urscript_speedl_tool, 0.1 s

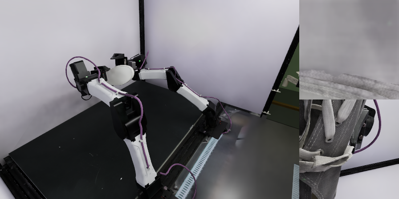R -196 364 888, -46 -21 -86, 0 -97 24, 87. L -204 384 810, 42 20 89, -15 -95 28, 76. Camera 740, 0 54 84, 100 1 0

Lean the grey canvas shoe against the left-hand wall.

speedl(in_tool([-0.016, 0.003, -0.064, -0.01, -0.04, 0.16]), a=5) # right
rq_move(0) # right
speedl(in_tool([-0.004, 0.002, 0.001, 0.00, 0.03, -0.04]), a=5) # left
rq_move(150) # left
